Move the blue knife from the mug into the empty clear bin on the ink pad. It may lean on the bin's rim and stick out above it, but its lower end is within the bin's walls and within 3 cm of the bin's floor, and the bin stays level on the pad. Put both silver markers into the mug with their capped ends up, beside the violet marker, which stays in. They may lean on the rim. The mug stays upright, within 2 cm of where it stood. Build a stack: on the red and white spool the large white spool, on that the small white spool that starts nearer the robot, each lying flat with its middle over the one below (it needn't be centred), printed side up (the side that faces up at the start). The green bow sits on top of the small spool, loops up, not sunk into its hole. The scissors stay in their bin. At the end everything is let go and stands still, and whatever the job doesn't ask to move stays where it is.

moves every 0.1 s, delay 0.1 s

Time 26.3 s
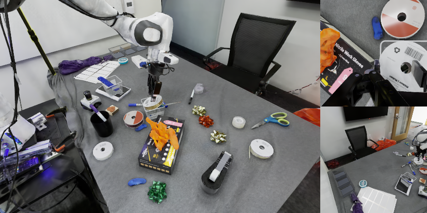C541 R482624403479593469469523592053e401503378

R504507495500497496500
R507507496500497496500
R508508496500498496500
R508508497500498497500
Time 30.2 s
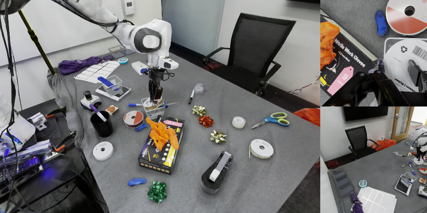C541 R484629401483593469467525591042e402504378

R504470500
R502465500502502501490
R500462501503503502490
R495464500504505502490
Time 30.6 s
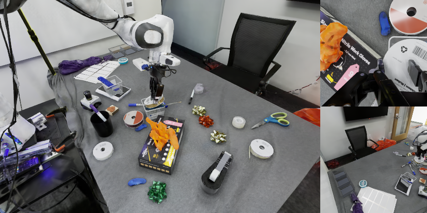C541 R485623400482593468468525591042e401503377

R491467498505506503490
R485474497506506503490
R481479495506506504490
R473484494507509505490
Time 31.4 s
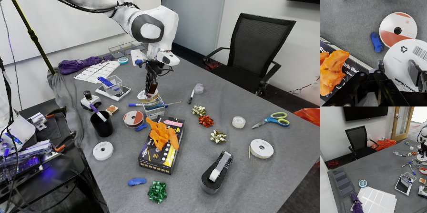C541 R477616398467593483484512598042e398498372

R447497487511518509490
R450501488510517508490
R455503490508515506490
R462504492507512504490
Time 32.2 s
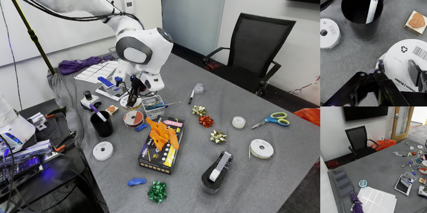C541 R456621392450586507509498600042e394494364

R489503499503504497490
R490502498503504497490
R491502498503504497490
R492502498502503497490
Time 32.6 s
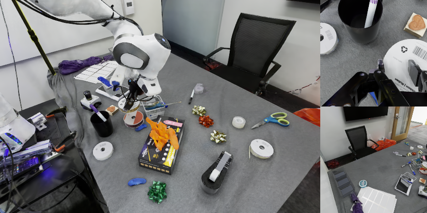C541 R453624391449585510513496599042e394494363

R493502498502503497490
R495500499502502497490
R496498500502502497490
R498497500501502496490
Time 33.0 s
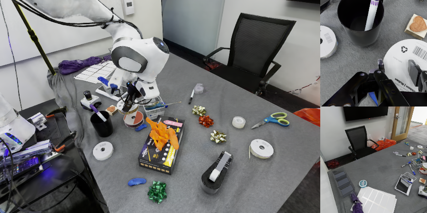C541 R452625391448585511514496599042e394494363

R499497500501502496490
R499496500501501496490
R499496500501501496490
R498495500501501497490
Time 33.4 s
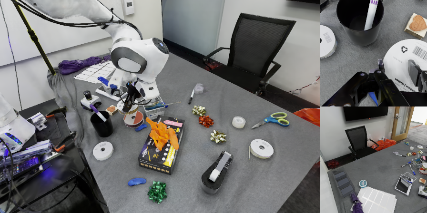C541 R452626391449585512515495599042e394493362

R497495500
R498496500
R499498500
hold
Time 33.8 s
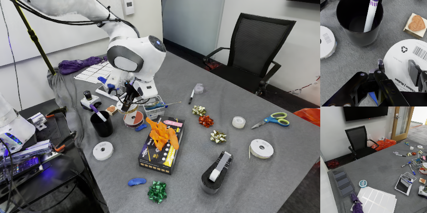C541 R451624391451586513516494599042e392492362

hold
hold
hold
hold
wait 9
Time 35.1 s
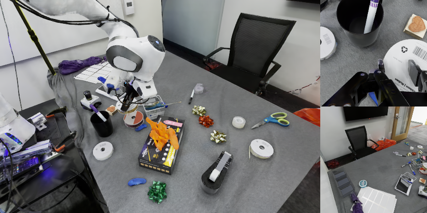C541 R451625391451586513515494599042e392491362

hold
hold
hold
hold
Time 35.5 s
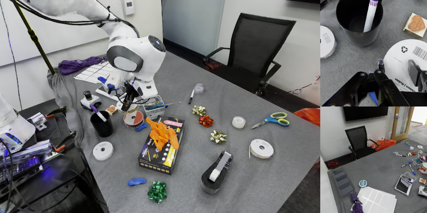C541 R451625391451586513516494599041e392492362

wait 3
R499510497
R499521494
R500520494
R500525494
R501524495
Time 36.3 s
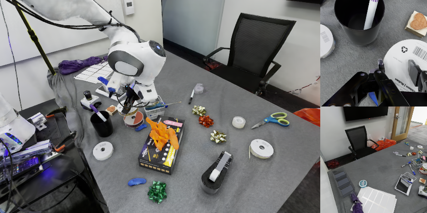C541 R451629391451586514516493598041e394494362

R502523496
R502520497
R502517496
R502514496
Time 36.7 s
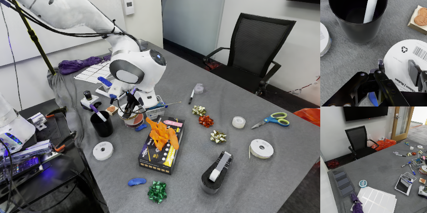C541 R451635391450586515517492598041e397497361

R502513495498498499490
R502512495498498499490
R502509494497498499490
R502509494497498499490
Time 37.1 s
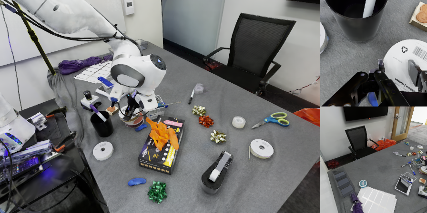C541 R451638391450585516517492598041e399498361

R502510494497498499490
R502508495497498498490
R502507495497498499490
R502504495497498499490
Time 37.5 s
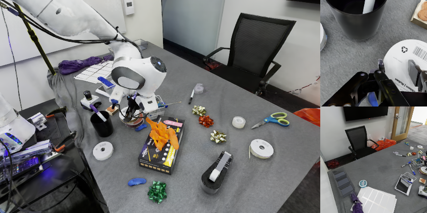C541 R451640391451585516518492598041e400499360

R502503494497498499490
R501502494497498499514
R501502494497498499510
R501502496497498499510
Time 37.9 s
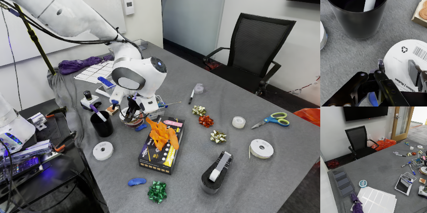C541 R451641390451586515517492598045e400500361

R500502498
R500501499
hold
hold
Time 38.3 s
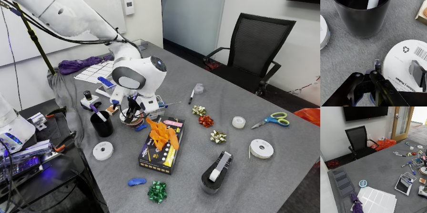C541 R451641390451586513515494599051e400500361

hold
hold
hold
hold
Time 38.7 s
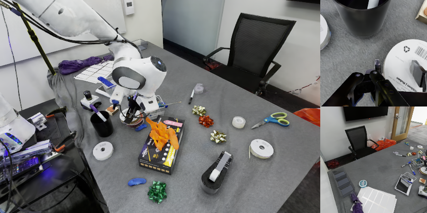C541 R451641389451586513515494599051e400500361

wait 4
R499491500
R499482500
R499474500500501499500
R498467500
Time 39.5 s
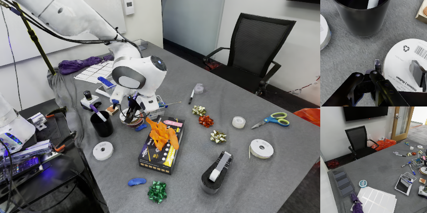C541 R452640389452587513515494599051e399499362

R493465497500503499500
R489466495499504499500
R482470484499506498508
R477473474498508497508
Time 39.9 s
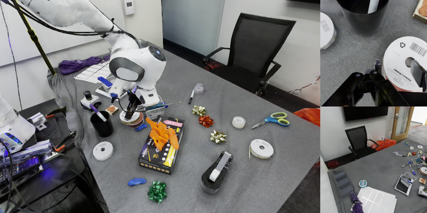C541 R454633388455589511517496598052e395495362

R474481464498511494520
R474487458497513492513
R473492459497514491511
R473495460496514490517
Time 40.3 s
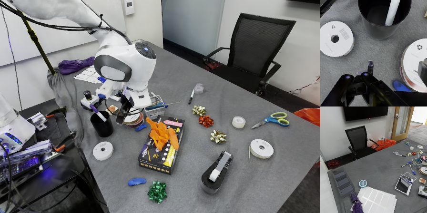C541 R450629377462592511526499597071e387488360

R473497461496514490515
R474498463496514490515
R475501464497513491506
R477503467497512491500
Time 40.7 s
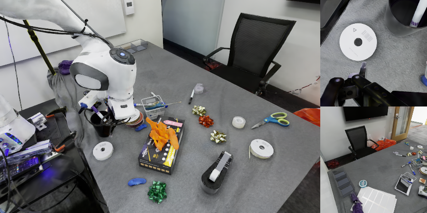C541 R445630363472595510538501593087e380483358

R480505471498510492500
R482504477498509494500
R486501485499507496500
R489502489500505497500
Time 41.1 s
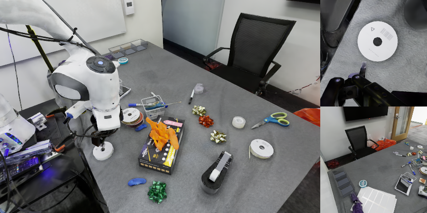C541 R441633354480598509546501589087e376481356

R491502492500504497500
R492503493500503497500
R492504493500503498500
R493504494500503498500
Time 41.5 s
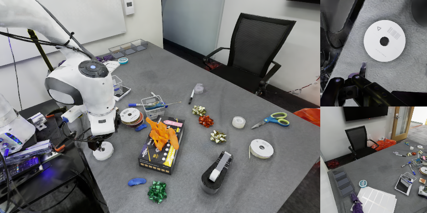C541 R439635351483598508549501587087e376481356

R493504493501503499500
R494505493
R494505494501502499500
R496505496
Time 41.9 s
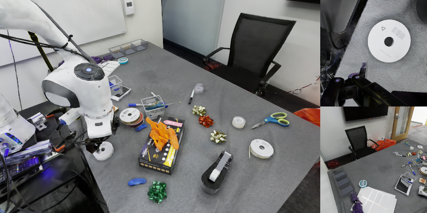C541 R438636349484598508550501586087e376481355

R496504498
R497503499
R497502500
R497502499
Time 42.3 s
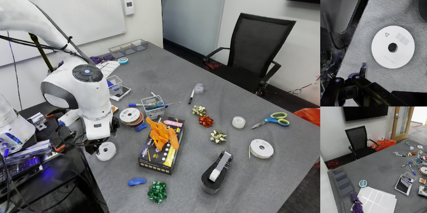C541 R438637348485598508551501586087e376481355

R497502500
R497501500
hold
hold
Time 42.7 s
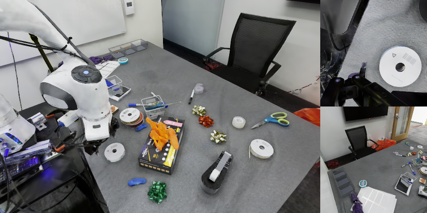C541 R437637348485598509552500586087e376481355

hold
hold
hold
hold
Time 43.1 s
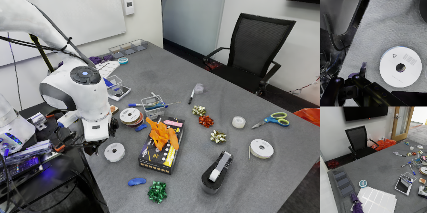C541 R437637348485598509551500586087e376481355

R509497499
R516495498
R526490496
R532486495
R532494496
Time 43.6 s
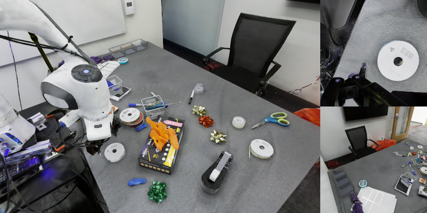C541 R441636347487599509551499586087e376481354

R531504496500500503500
R521521498500500504500
R512534499500500504500
R506542500500500504500
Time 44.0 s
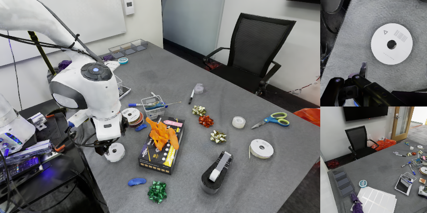C541 R449636346488599510551498586087e380483353

R505545499
R506534498
R507529498
R507525497
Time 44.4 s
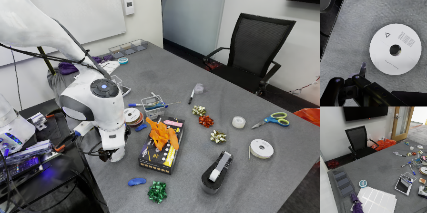C541 R448647347486598511552498586087e388489351

R503521499
R498518501
R498513502
R496508503
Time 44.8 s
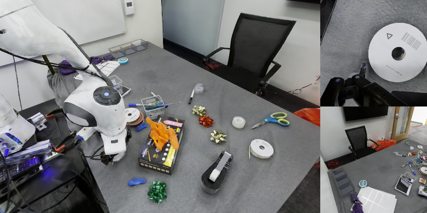C541 R448653347486598511552498585087e392493350

R494504504
R492502504
R491501505
R491500505
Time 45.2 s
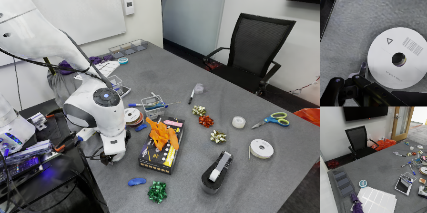C541 R446654348486598511552498586087e392494350

R491499506
R492498505
R494497503
R496496502
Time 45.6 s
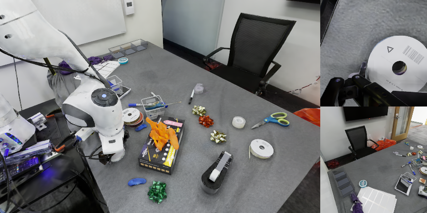C541 R444655350485598511551498586087e393494350

R497496501
R497496501
R498496501
R499496500
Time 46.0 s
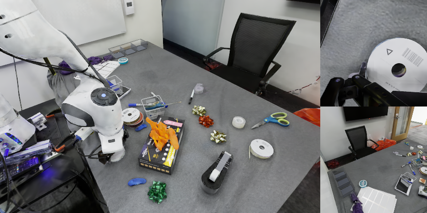C541 R444655350485598511551498586087e392493351

R499497499498500500460
R499498498499500500460
R499499497499500501460
R499501498500500501460
